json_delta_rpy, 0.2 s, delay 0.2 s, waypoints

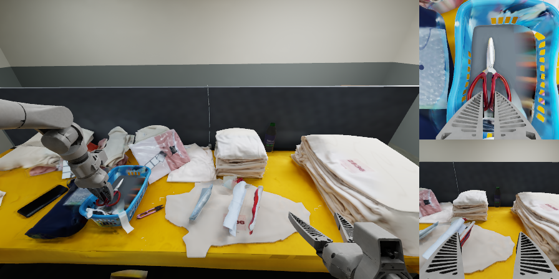R 352 -267 215, 94 -2 -34, -2 -100 0, 119. L 544 468 80, 15 0 -99, -1 -100 0, 21. Base. Camera 45 26 652, 87 0 -50, 0 -100 -1

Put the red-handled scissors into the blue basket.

{"right": {"position": {"x": -0.2, "y": 0.0, "z": 0.1}}, "left": {"position": {"x": 1.4, "y": 0.7, "z": -8.3}, "rotation": {"roll": 0.1, "pitch": 0.2, "yaw": 0.0}, "grip": 0.32}}
